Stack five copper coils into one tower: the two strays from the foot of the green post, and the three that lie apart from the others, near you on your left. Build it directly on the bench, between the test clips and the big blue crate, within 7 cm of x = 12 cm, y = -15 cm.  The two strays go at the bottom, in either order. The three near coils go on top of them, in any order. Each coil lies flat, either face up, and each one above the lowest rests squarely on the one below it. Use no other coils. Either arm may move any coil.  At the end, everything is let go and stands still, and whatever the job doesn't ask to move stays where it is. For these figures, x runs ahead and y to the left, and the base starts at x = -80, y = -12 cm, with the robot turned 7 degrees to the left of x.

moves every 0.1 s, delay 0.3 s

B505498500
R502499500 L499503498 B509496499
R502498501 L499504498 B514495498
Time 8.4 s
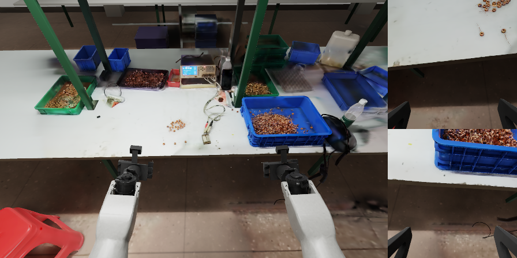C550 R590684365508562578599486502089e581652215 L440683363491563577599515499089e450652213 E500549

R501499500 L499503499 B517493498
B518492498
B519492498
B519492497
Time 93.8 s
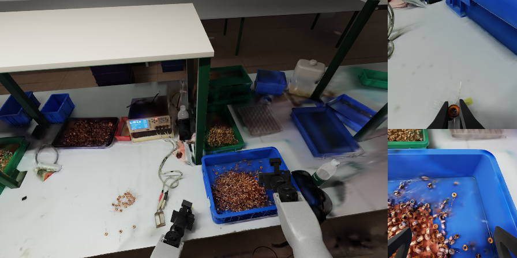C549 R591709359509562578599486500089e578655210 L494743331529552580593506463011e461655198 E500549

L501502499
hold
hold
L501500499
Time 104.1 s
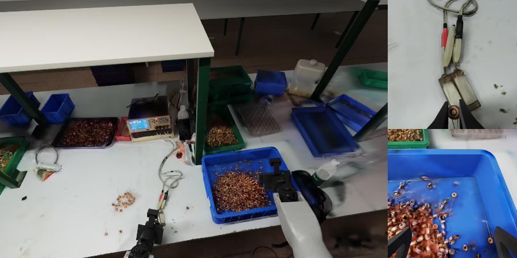C549 R591709359509562578599486500089e578655210 L460731313508567573598508482011e449649174 E500549

L532501513500508500490
L529502513500507500490e497506518
L524503512500506500490
L517502510500505501490
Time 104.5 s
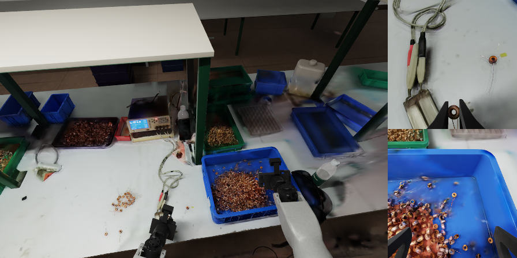C549 R591709359509562578599486500089e578655210 L476731318517567572595508470011e450651180 E500549

L508505510
L505507510
L505507509
L506505507
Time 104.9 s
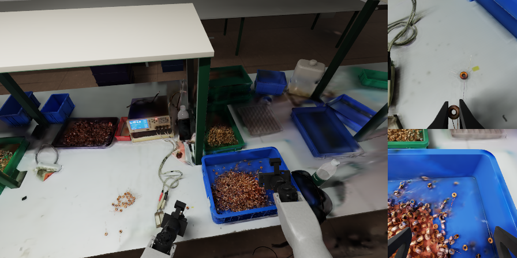C549 R591709359509562578599486500089e578655210 L485732321522567570593508463011e451653185 E500549

L507503506
L505504506
L504504506
L504504506
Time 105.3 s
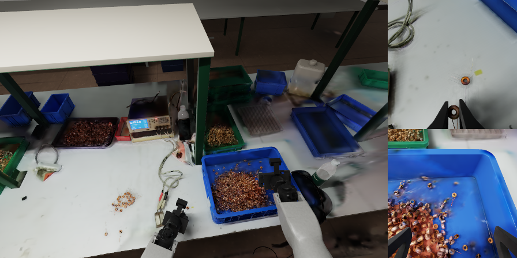C549 R591709359509562578599486500089e578655210 L487735324522568570592508463011e452653189 E500549

L503502505
L502500503
hold
hold
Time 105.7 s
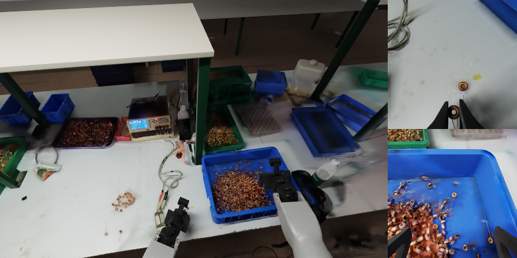C549 R591709359509562578599486500089e578655210 L488737326522568570592508463011e453654191 E500549

hold
L503503505501500500509
L506506509
L507507510
L506504510
L505504508
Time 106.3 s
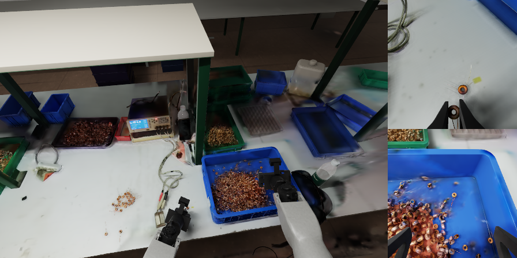C549 R591709359509562578599486500089e578655210 L489738327522568570592509463011e454654193 E500549

L503504505
L503505504
L502506504
L501504503
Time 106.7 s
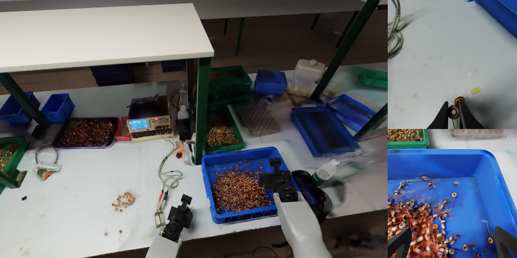C549 R591709359509562578599486500089e578655210 L491739330522568570592509463011e456655196 E500549

L501502502
L501502502
L501502501
L501502501
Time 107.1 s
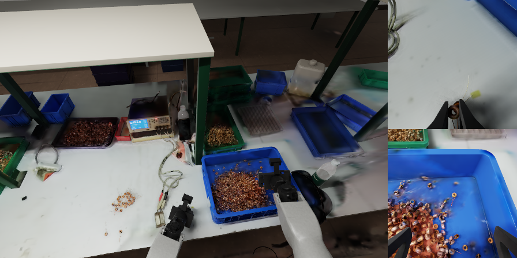C549 R591709359509562578599486500089e578655210 L491741331522568570592509463011e457655198 E500549

hold
hold
hold
hold
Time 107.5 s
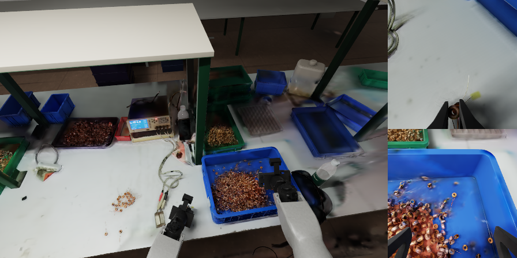C549 R591709359509562578599486500089e578655210 L492741331522568570592509463011e457655198 E500549

L502500501
L504500502
L504500501
L502501501
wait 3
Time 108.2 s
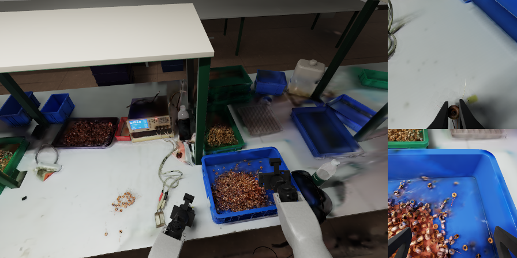C549 R591709359509562578599486500089e578655210 L493741332522567571592509463011e458655199 E500549

hold
L500501500500500500523
L500501500500500500523
L500501500500500500513
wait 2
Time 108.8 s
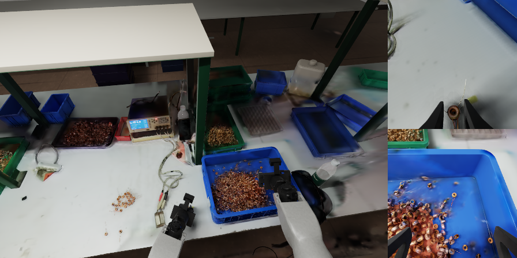C549 R591709359509562578599486500089e578655210 L493741332522567571592509463026e458655199 E500549

hold
L496488497500499500500
L493475494
L484475487501496499500
L472489478500493500500
L465497472498492501500
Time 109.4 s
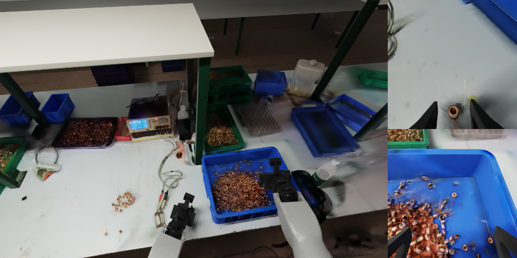C549 R591709359509562578599486500089e578655210 L494735332522567571593508464033e457655196 E500549

L481501478498496500500
L481500482499496499500
L475496485500494499500
L466494483501493500500
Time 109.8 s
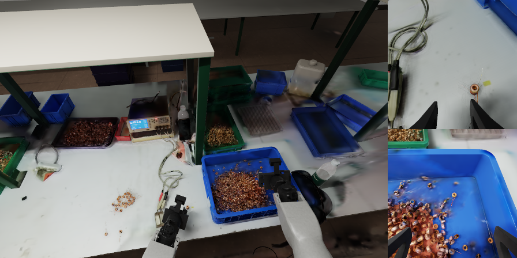C549 R591709359509562578599486500089e578655210 L482732324515568572596509472033e455653187 E500549

L478500485500496500500
L480504485499496500500
L474503485499494499500
L465502485500493500500
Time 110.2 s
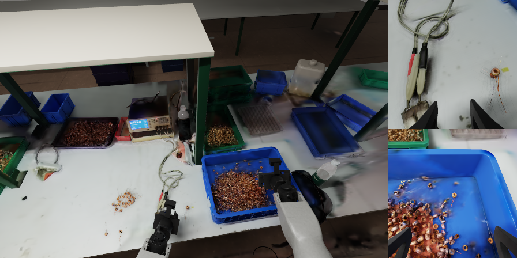C549 R591709359509562578599486500089e578655210 L472730319509567574598509480033e454651180 E500549

L477501490500496500500
L481503487500496499500
L475502487500494499500
L465501485500493500500
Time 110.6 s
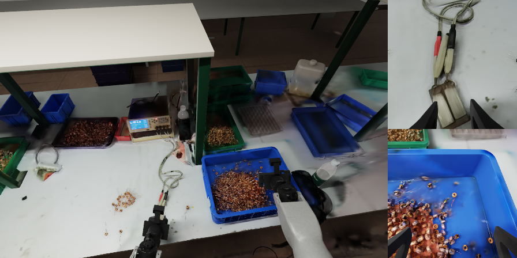C549 R591709359509562578599486500089e578655210 L462731315503567574599509487033e453650176 E500549

L477503488500496500500
L481503488500496499500
L475502487500494499500
L465501486500493500500
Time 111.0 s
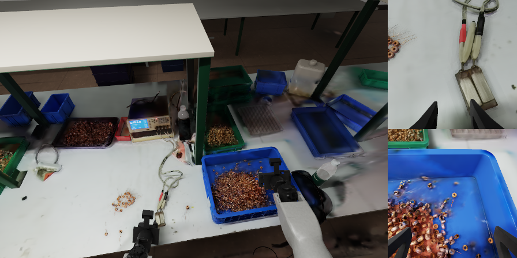C549 R591709359509562578599486500089e578655210 L451731311498568574599509495033e452649172 E500549

L477502490500495500500e493497493
L481503489500496499500
L476502488500495499500
L464502485500493500500
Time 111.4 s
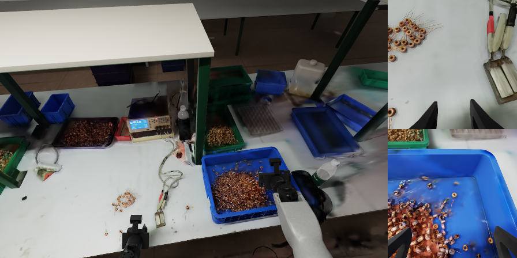C549 R591709359509562578599486500089e578655210 L439732306491568573599509504033e450647168 E500549

L476502488500495500500
L480503489500496500500
L478504490500496499500
L473503490500495500500
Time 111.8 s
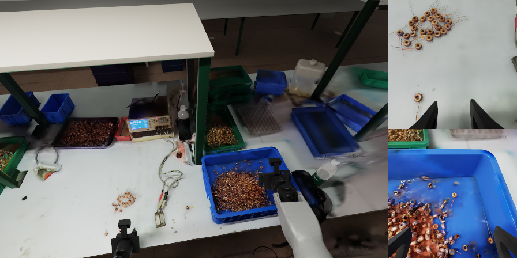C549 R591709359509562578599486500089e578655210 L429732302486567572599509511033e449646166 E500549

L476504490500495500500
L489503493
L496507499
L497510504
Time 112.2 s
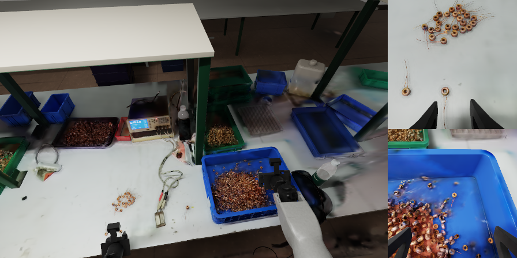C549 R591709359509562578599486500089e578655210 L420732299482567572598509517033e448646165 E500549

L496512505
L496506508
L497504507
L497505506500499500500
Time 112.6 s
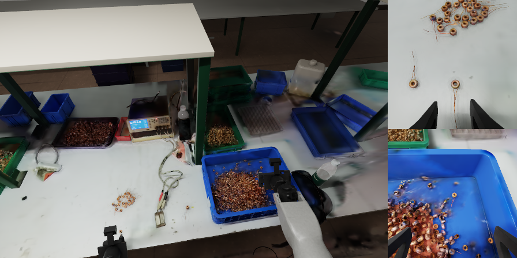C549 R591709359509562578599486500089e578655210 L417736297480568571598509519033e448646166 E500549

L497507504
L498507505
L498505503
L499502501
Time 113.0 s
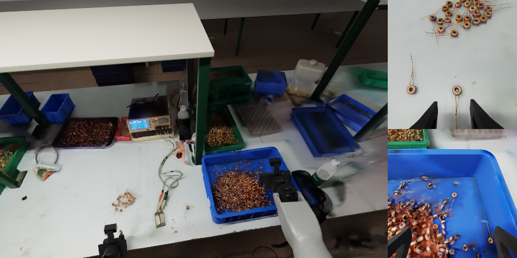C549 R591709359509562578599486500089e578655210 L416738300480568571598509519033e448647169 E500549

L500500501
hold
hold
L500505505
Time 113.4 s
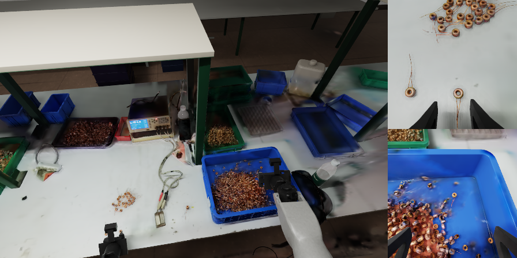C549 R591709359509562578599486500089e578655210 L416739301480568571598509520033e448648171 E500549

L500509508
L499510509
L499507509
L498507507
L499505505
L500505504
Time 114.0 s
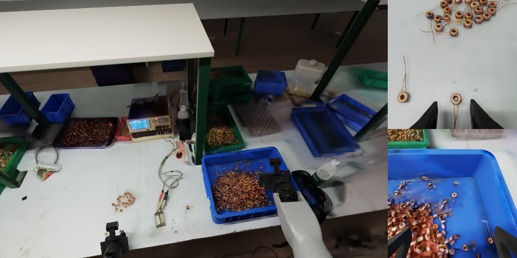C549 R591709359509562578599486500089e578655210 L416742303480568571598509520033e448649173 E500549

L499506504
L499506504
L499503503
L500502502
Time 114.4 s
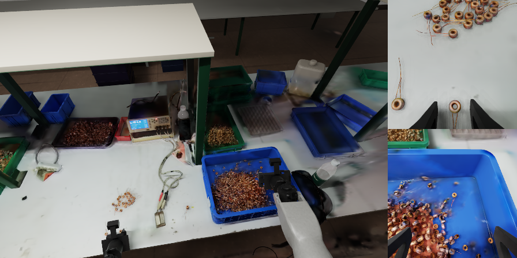C549 R591709359509562578599486500089e578655210 L416745305480568571598508520033e448650176 E500549

L500502502
L500502501500501500467
L499501501500501500467
L500501500500500500482
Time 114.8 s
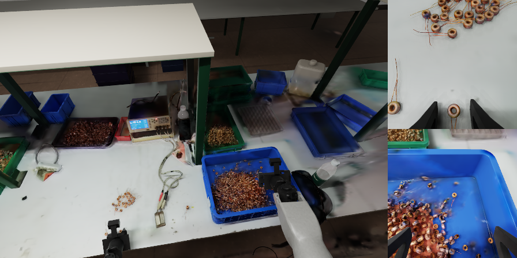C549 R591709359509562578599486500089e578655210 L416745306480568571598508520033e448650177 E500549

L500502499500500500490
L501502500500500500490
L500502500500500500490
hold
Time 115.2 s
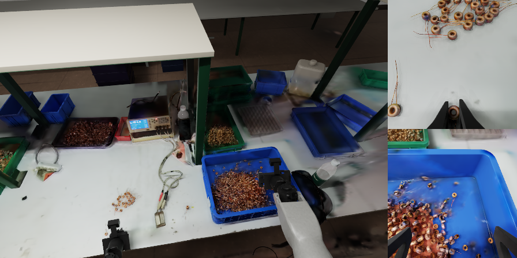C549 R591709359509562578599486500089e578655210 L415745306480567571598508520011e447650177 E500549

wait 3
L504487499500501500490
L507472499
L527464499501507500490
L544469496500512500490
L546481498499512500490
L537489502500509500490
L531492506500507500490
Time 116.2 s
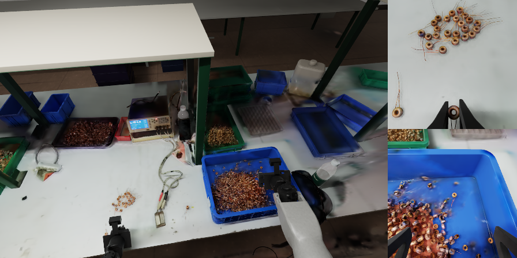C549 R591709359509562578599486500089e578655210 L426734307486567573599508511011e447648172 E500549

L519493505501505500490
L521494509501505500490
L528498511500507501490
L535497514501508500490
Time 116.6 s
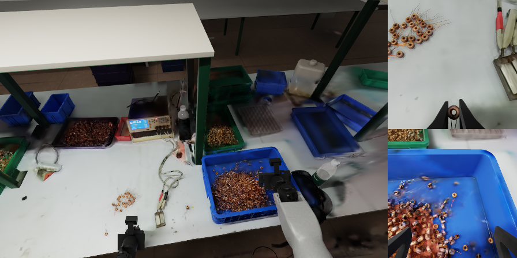C549 R591709359509562578599486500089e578655210 L438732306494568573600508501011e447647169 E500549

L524497511501506499490
L521498509501505500490
L525499510500506501490
L534500511500508500490
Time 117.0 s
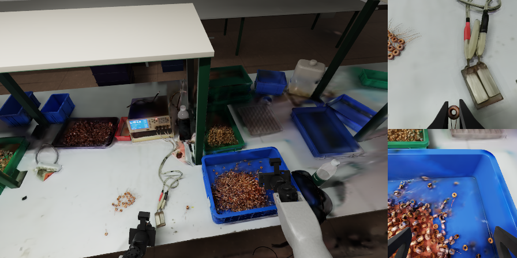C549 R591709359509562578599486500089e578655210 L453730311503567574599507490011e447648171 E500549

L524498510501506500490
L520497510501505500490
L525499511500506501490
L534500511500508500490
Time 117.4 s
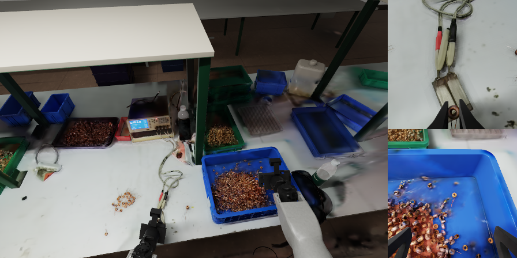C549 R591709359509562578599486500089e578655210 L464730314509567574598507481011e448649175 E500549

L525498510501506499490e497504511
L520498511501505500490
L522501511500506501490
L525502512500506501490
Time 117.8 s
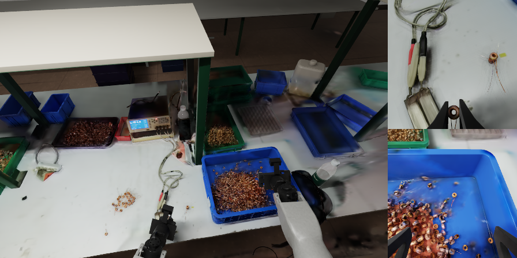C549 R591709359509562578599486500089e578655210 L476729317516567572596507472011e448651179 E500549

L524499512501505500490
L515503511
L509506510
L508507509500501499490
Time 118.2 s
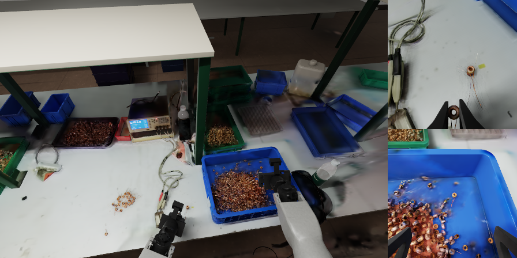C549 R591709359509562578599486500089e578655210 L483730320520567571593509465011e448652184 E500549

L509504509
L507503507
L506503506
L507503505
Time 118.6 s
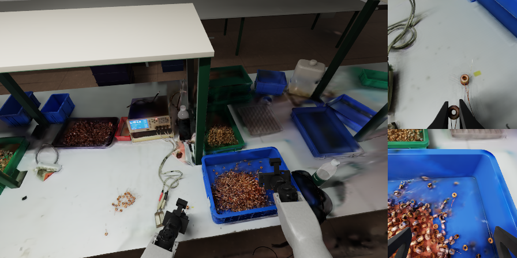C549 R591709359509562578599486500089e578655210 L487733324521568571593509463011e450653188 E500549

L507503506
L506501506
L504500504
L502499502
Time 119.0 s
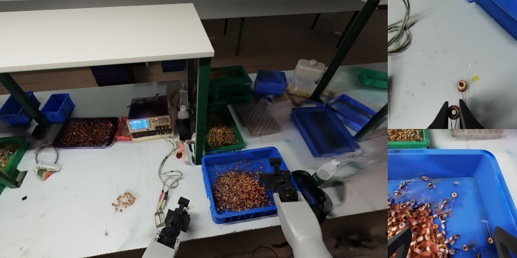C549 R591709359509562578599486500089e578655210 L489735326522568570593508463011e451654191 E500549

hold
hold
hold
hold
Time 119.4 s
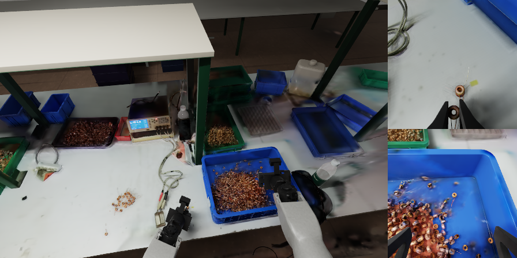C549 R591709359509562578599486500089e578655210 L489735327522567571593508463011e452654192 E500549

L505503504500500500509
L507506508
L508507510
L506504510
L504504508
L503504505
L503505504
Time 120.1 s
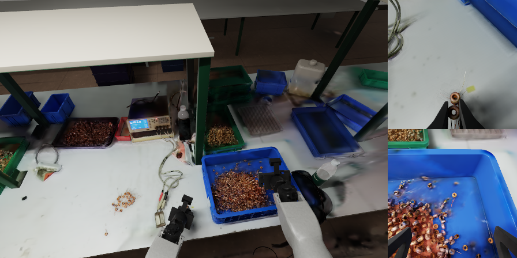C549 R591709359509562578599486500089e578655210 L492737329522567570593508463011e454655195 E500549

L502506504
L501505503
L501503502
L501502502
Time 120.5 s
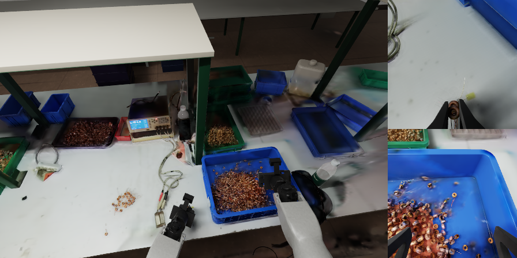C549 R591709359509562578599486500089e578655210 L493738331522567570593508463011e455655197 E500549

L501502501
L501502501
L500501501
L500501501
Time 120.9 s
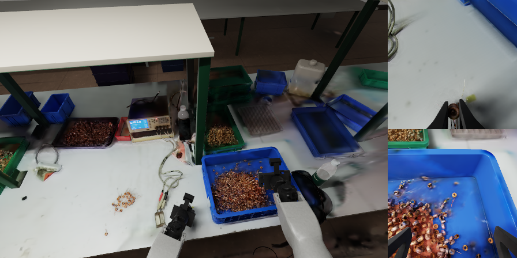C549 R591709359509562578599486500089e578655210 L493739331522567570593508463011e456655198 E500549

hold
hold
hold
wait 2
L500501500500500500523
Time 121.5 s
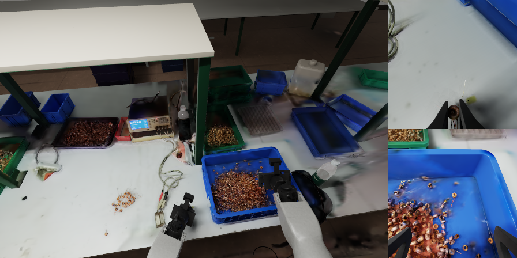C549 R591709359509562578599486500089e578655210 L493739332522567571593508463011e456655199 E500549

L500501500500500500523
L500501500500500500513
hold
hold
hold
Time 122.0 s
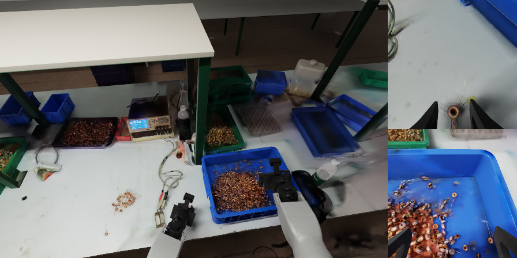C549 R591709359509562578599486500089e578655210 L493739332522567571593508463033e456655198 E500549

hold
L496488497500499500500
L491475494500498500500
L481478486500496500500
L468492478499493500500
L462501473498492501500
L477503478499495501500
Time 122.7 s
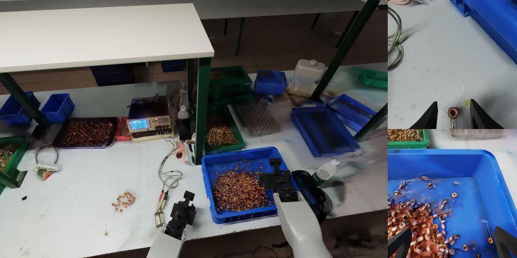C549 R591709359509562578599486500089e578655210 L493730332521565573594508465033e455654194 E500549

L479501482499495500500
L474499484499494499500
L466496484500492499500
L476499487500495500500
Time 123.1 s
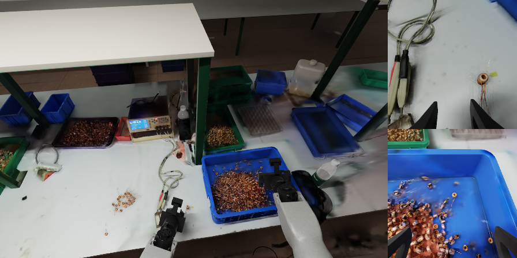C549 R591709359509562578599486500089e578655210 L480732323513568572596509474033e453653185 E500549

L479504485499496500500
L473503486500494499500
L464501486500492499500
L474502488500495500500
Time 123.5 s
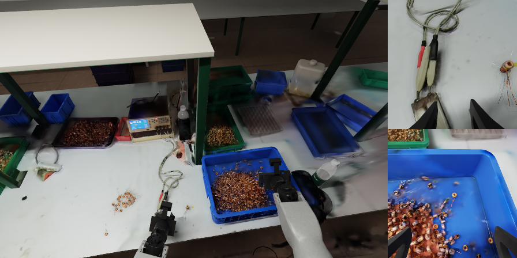C549 R591709359509562578599486500089e578655210 L470731318507568573598508482033e451651179 E500549

L478502488500496500500
L474502487500494500500
L464501486500492500500
L475502489499495500500
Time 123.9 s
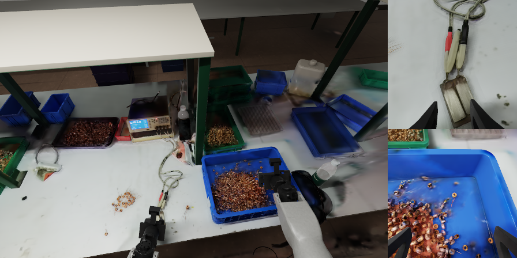C549 R591709359509562578599486500089e578655210 L458731315501568574599509491033e450650175 E500549

L479502489500495499500
L474502488500494499500
L464501487500492500500e493496490
L475502489500495500500
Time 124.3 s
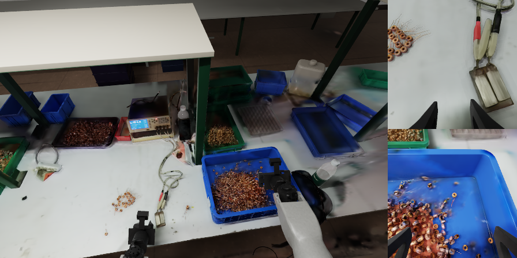C549 R591709359509562578599486500089e578655210 L447732310495568573600509499033e449648171 E500549

L479502489500496500500
L471501488500494499500
L463501486500492500500
L476502489500495500500
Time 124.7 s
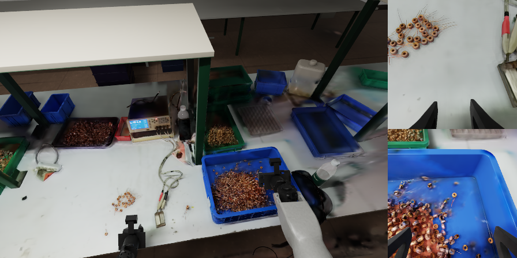C549 R591709359509562578599486500089e578655210 L436732306488568573599509508033e448647169 E500549

L479503489500496499500
L474503488500495499500
L463502486500492500500
L474503488499494500500
